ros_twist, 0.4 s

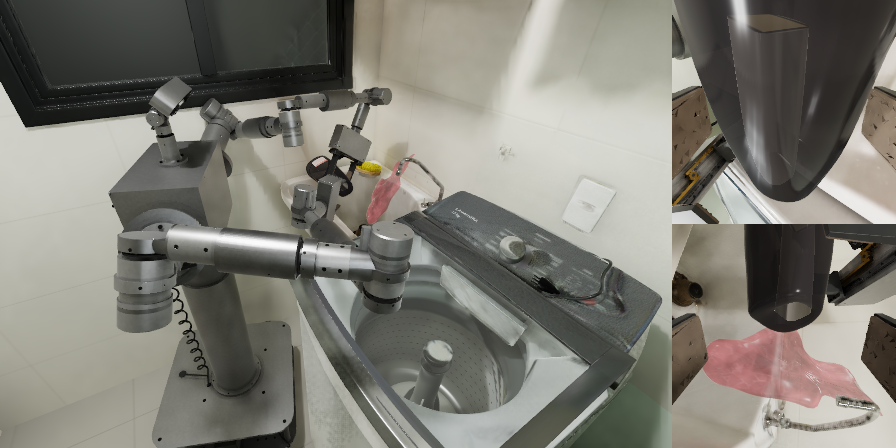R 385 128 127, 43 87 -24, 22 16 96, 78. L 405 245 129, -40 -44 -80, 75 34 -56, 78. Camera 248 -797 645, 11 82 -56, 99 -14 0

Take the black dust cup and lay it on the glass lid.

right_twist: {linear: {x: -0.009, y: 0.006, z: -0.002}, angular: {x: 0.01, y: 0.00, z: 0.01}}
right_gripper: {position: 0.078}
left_twist: {linear: {x: 0.000, y: 0.000, z: 0.000}, angular: {x: 0.00, y: 0.00, z: 0.00}}
left_gripper: {position: 0.037}
